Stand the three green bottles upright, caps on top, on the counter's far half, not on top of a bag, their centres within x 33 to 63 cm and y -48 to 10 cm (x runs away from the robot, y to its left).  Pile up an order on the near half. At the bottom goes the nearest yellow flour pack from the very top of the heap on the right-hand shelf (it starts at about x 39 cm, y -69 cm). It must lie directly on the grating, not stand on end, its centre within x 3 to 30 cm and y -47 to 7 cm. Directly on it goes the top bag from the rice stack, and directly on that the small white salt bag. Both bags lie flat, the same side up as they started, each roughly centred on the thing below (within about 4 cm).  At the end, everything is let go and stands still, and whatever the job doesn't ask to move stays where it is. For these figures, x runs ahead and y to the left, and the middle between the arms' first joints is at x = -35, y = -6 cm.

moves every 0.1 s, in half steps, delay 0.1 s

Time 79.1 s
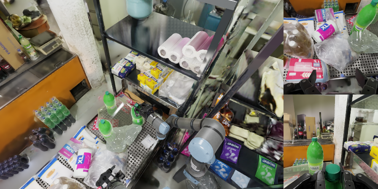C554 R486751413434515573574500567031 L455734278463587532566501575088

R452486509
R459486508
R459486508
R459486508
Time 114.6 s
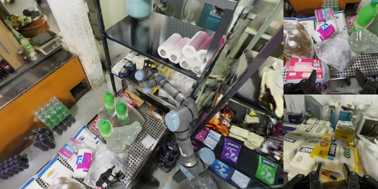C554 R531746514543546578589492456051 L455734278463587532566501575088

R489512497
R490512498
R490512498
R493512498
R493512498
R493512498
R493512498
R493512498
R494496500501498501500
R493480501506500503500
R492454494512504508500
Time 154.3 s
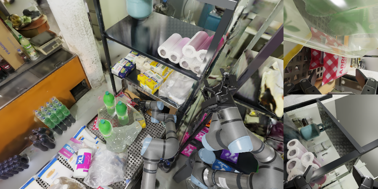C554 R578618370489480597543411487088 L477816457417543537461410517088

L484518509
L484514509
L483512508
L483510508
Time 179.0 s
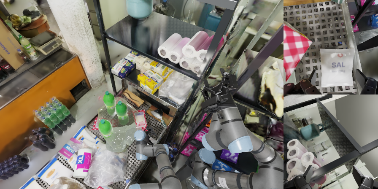C554 R578618370489480597543411487088 L514824365522595522571500430087

L500506500
L501506501
L501506501
L501508501
L503508500
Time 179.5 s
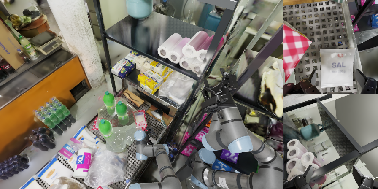C554 R578618370489480597543411487088 L514824365522595522571500430087

L503510500
L503510500
L503510500
L503508500500502500500
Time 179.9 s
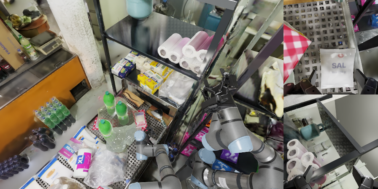C554 R578618370489480597543411487088 L514825365522595522572500430087

L503508500
L503508500
L504508502
L504508502
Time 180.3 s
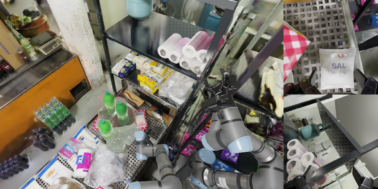C554 R578618370489480597543411487088 L514826365522595521571499430087

L504508502
L504510502
L504510502
L503510500
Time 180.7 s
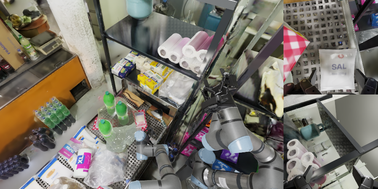C554 R578618370489480597543411487088 L515827365522595521571499430087

L503508500
L503508500
L503508500
L504508502
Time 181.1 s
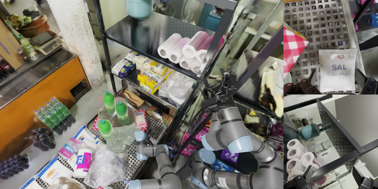C554 R578618370489480597543411487088 L515828365522595521571500429087

L504508502
L503510503
L503510503
L501510501
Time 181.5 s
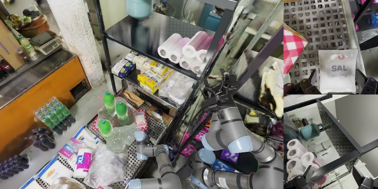C554 R578618370489480597543411487088 L515829365522595521571499429087

L503508500
L503508500
L503508500
L503508500
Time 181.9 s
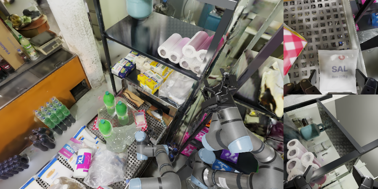C554 R578618370489480597543411487088 L515830366522595521571499429087

L504508502
L503508503
L503508503
L501508501
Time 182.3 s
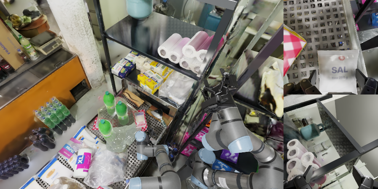C554 R578618370489480597543411487088 L516831366522595521571499429087

L501508501
L503508503
L503508503
L504510502
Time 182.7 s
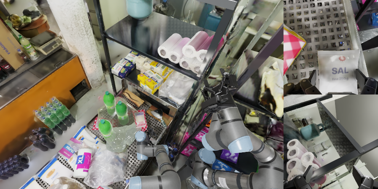C554 R578618370489480597543411487088 L516831366522595521571499429087

L503510500
L503510500
L503508500
L501508501
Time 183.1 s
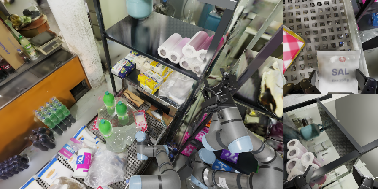C554 R578618370489480597543411487088 L516833366522595521571499429087

L501508501
L501508501
L501508501
L503508503
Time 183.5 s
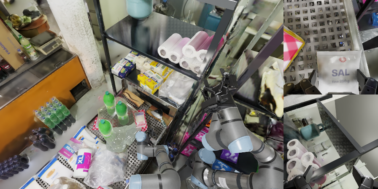C554 R578618370489480597543411487088 L516833366522595521571499429087

L503508503
L503508503
L503508503
L501508501
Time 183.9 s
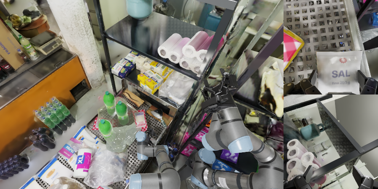C554 R578618370489480597543411487088 L516834367522595521571499429087

L501508501
L501508501
L503508500
L503506500
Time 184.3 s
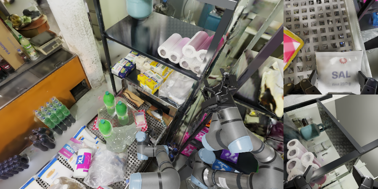C554 R578618370489480597543411487088 L516835367522595521571499429087

L503504500
hold
hold
L500502500501500501460
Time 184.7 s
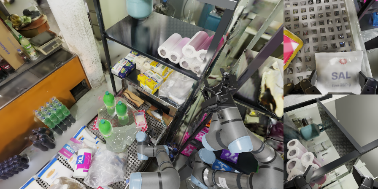C554 R578618370489480597543411487088 L517836367522595521571499429087

L500500500501500501460
L500500500501500501460
hold
L500500500500500500460
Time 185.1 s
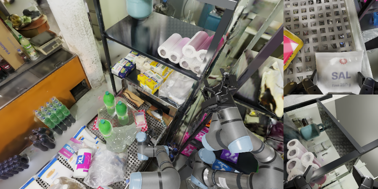C554 R578618370489480597543411487088 L517836367522595522571500429082

L499500499500500500460
L499500499499502499460
L499500499499502499460
hold
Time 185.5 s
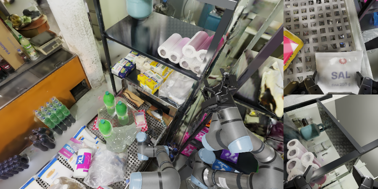C554 R578618370489480597543411487088 L517836367522595522571501429078

hold
hold
hold
hold
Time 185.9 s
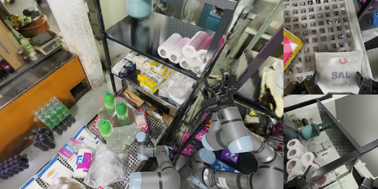C554 R578618370489480597543411487088 L517836367522595522570500429078

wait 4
L499490499500498500490
L499480499500496500490
L496448496500490500490
L493418495501484501490
L489382494501478501490
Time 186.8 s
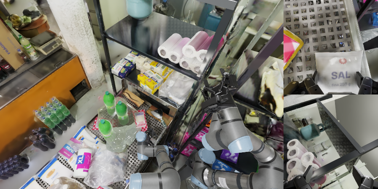C554 R578618370489480597543411487088 L517834367522595521571499430078

L486354491501474501490
L481348506501468501490
L478352520500464500490
L476388533501468499490
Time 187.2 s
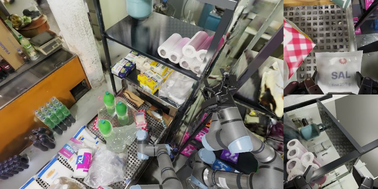C554 R578618370489480597543411487088 L515819366519595524578500438078

L479422542501472499490
L480452546503476500490
L481470547501480501490
L481482547501480501490
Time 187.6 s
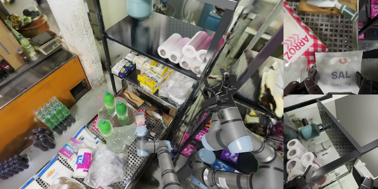C554 R578618370489480597543411487088 L512808370516595526585500448078

L481488547500482500490
L483490546500482500490
L483492546500484500490
L484494548500484500490
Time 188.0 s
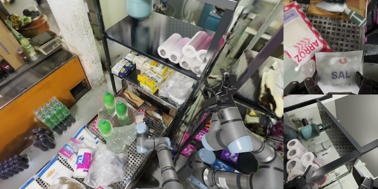C554 R578618370489480597543411487088 L510807376514595527589500455078

L484496548500484500490
L484496548500484500490
L483498549500482500490
L483498549500482500490
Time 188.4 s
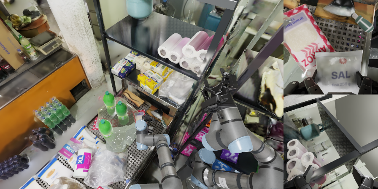C554 R578618370489480597543411487088 L509806381512595528592500460078

L483498549501482501490
L486498543501484501490
L486496543501486501490
L486496543501486499490
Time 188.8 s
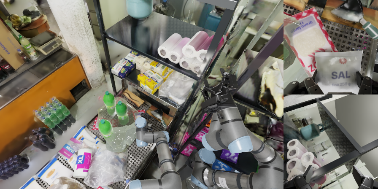C554 R578618370489480597543411487088 L507806387510595529594500467078

L486496546501486499490
L484498548501484499490
L484498548500484500490
L483498549500482500490
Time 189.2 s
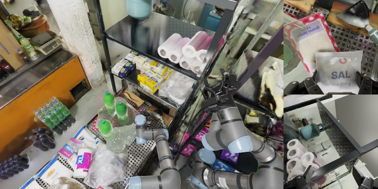C554 R578618370489480597543411487088 L505806392509595529596500472078

L483498546500484500490
L484496542500484500490
L484496539500486500490
L487496536501486501490
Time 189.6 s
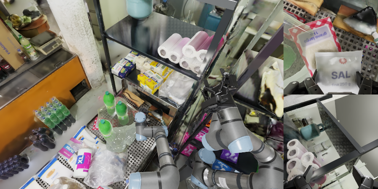C554 R578618370489480597543411487088 L503806398507595530598500479078

L487498533501488501490
L489498532501488501490
L490498531500490500490
L492498527500492500490
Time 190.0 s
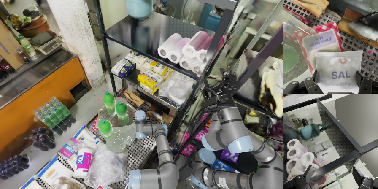C554 R578618370489480597543411487088 L502806401505595530599500484078

L493498525500492500490
L493498522500492500490
L492496521500494500490
L494496520500494500490
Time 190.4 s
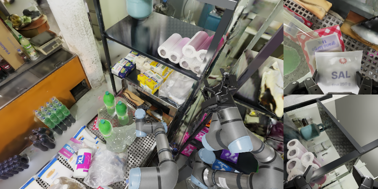C554 R578618370489480597543411487088 L501806405504595530599500488078

L494496517
L494498514500494500490
L494498514
L495498513
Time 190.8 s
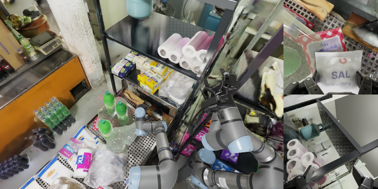C554 R578618370489480597543411487088 L500806406503595530599500490078

L495498513503496500490
L495498510
L495498510503496500490
L495496510
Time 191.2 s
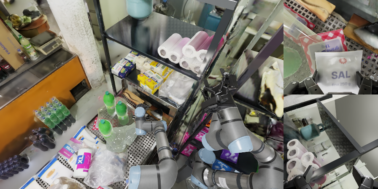C554 R578618370489480597543411487088 L500806408503595530600500491077

L497496511
L497496511500496500490
L497496511
L495498510
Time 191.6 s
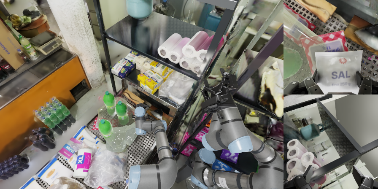C554 R578618370489480597543411487088 L499806409502595531600500492077

L497498508
L495498510500496500490
L497498508
L497498506
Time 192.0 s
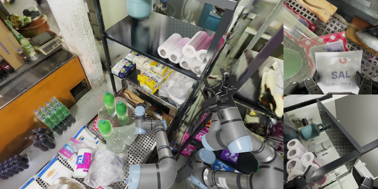C554 R578618370489480597543411487088 L499806410502595530600500493077

L498498504
L499496501
L499498501
hold
